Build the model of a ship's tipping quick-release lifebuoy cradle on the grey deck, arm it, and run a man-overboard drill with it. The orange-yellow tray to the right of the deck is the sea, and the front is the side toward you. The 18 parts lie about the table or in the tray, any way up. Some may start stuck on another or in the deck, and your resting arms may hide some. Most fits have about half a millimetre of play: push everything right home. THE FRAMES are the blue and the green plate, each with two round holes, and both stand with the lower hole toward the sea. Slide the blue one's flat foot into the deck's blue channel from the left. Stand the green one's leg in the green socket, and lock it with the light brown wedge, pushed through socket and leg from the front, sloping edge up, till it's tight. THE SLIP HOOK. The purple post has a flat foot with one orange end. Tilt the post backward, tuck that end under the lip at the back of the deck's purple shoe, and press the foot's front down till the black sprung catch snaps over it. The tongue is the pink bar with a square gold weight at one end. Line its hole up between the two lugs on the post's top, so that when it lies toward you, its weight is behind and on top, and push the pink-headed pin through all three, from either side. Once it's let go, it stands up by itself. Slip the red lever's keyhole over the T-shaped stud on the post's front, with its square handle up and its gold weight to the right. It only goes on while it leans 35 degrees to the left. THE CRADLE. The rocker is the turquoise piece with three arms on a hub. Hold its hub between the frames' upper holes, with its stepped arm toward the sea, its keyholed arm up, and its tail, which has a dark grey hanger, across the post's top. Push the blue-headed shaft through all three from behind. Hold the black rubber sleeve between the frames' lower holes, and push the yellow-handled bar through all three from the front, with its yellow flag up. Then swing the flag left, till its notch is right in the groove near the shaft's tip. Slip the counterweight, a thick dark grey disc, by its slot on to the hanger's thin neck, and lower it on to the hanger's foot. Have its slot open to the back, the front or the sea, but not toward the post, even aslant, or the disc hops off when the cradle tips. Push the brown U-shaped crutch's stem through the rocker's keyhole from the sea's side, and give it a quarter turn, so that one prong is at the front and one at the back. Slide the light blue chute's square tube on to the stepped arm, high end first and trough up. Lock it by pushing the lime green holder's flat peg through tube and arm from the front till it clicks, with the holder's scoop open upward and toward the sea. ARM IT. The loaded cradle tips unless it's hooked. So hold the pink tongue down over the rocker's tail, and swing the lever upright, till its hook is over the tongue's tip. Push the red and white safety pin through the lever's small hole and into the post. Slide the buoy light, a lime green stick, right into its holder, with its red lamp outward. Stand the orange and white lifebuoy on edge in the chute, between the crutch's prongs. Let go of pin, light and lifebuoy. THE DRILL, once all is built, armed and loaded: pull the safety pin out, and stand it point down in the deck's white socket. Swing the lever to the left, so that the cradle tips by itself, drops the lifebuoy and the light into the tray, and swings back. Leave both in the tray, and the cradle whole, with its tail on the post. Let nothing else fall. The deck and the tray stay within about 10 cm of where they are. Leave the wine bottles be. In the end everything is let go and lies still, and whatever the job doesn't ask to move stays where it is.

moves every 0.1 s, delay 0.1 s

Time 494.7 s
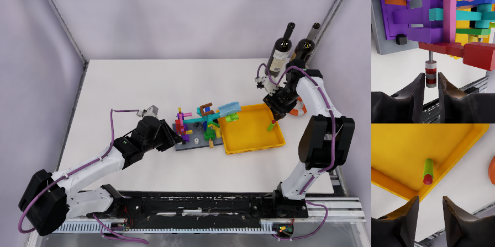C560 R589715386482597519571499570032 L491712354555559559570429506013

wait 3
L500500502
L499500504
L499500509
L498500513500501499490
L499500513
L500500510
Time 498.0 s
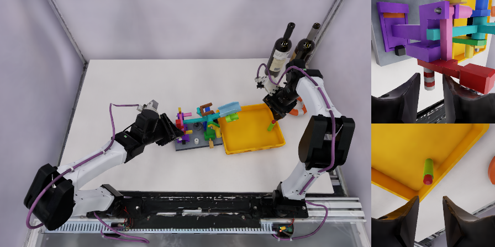C560 R589715386482597519571499570032 L491711359557558558569428505026

L500501497
hold
hold
hold
hold
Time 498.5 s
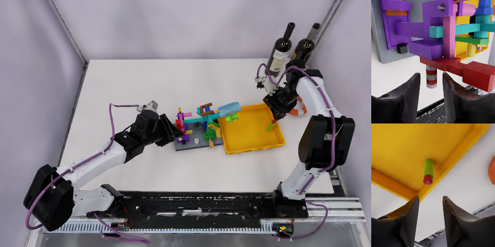C560 R589715386482597519571499570032 L490712359556559558570428506026

R499505500
R498511500
R496520500500499500500
R495530498
R496537497
R498539498
R500534501
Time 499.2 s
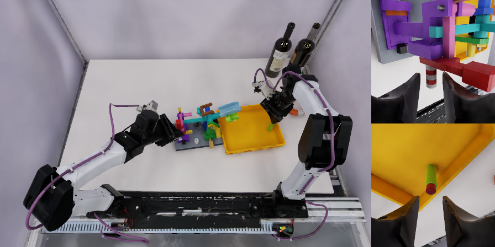C560 R587723385482597518570500571032 L490712359556559558570428505026

R501529502
R501518503
R501512501
R501507499
R501506498
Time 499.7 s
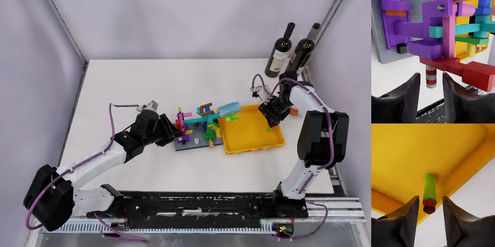C560 R588729386482596519570499571032 L490712359556559558570428505026

R501506496
R501506495
R501506495
R501504497
R501502499
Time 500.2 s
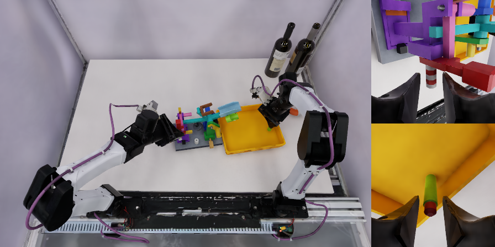C560 R587730385482597518570499571032 L490712359556559558570428506026

hold
hold
R500500500500500500467
R500500500500500500467
R500500500500500500478
